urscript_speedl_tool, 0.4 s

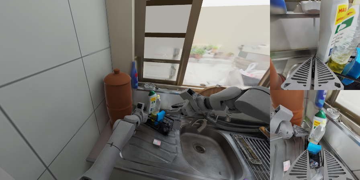R 237 457 549, -40 67 62, 68 -24 69, 44. L 76 585 667, 30 48 82, 94 0 -34, 7. Base. Camera 700, 0 50 87, 100 0 0

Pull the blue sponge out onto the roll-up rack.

speedl(in_tool([-0.016, -0.008, 0.002, 0.01, -0.02, 0.00]), a=5) # right
rq_move(194) # right
speedl(in_tool([-0.002, 0.001, -0.001, 0.00, 0.00, 0.00]), a=5) # left
rq_move(242) # left
set_base([0.000, 0.000, 0.000])
